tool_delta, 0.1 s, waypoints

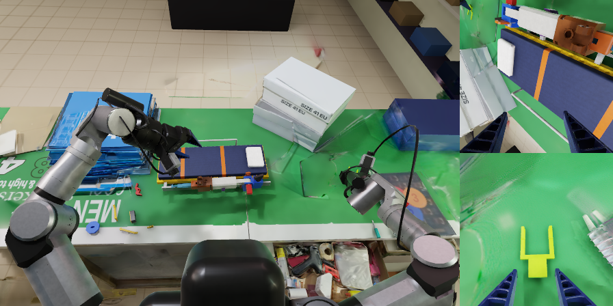R 531 898 551, 30 67 68, 91 0 -40, 40. L -89 688 507, 66 73 18, -69 68 -24, 58. Camera 922, 3 81 59, 100 -4 0

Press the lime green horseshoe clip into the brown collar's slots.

R497502504500499500499 L500499500501500500499
